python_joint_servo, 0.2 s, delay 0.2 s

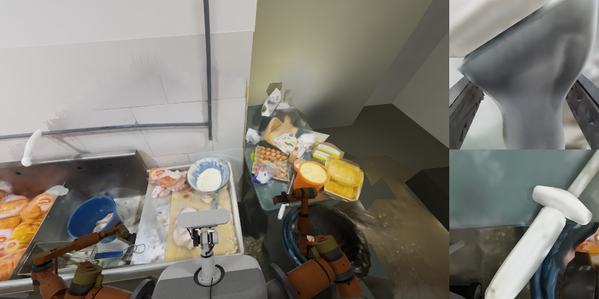R joints 157 -70 -64 -116 14 126 -3, 423 -449 31, 27 1 -96, 0 -100 0, 84. L joints 16 27 -18 -88 -64 60 -19, 344 599 -217, -15 8 -99, -47 -88 0, 42. Camera -60 -57 1151, 66 -4 -75, -10 -99 -3
right.servo_j([2.744, -1.216, -1.116, -2.020, 0.248, 2.201, -0.048])
right.gripper.move(0.084)
left.servo_j([0.287, 0.463, -0.320, -1.539, -1.116, 1.045, -0.325])
left.gripper.move(0.042)

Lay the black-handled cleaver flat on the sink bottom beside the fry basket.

right.servo_j([2.738, -1.219, -1.116, -2.025, 0.248, 2.199, -0.046])
left.servo_j([0.283, 0.484, -0.309, -1.508, -1.123, 1.048, -0.313])
left.gripper.move(0.000)
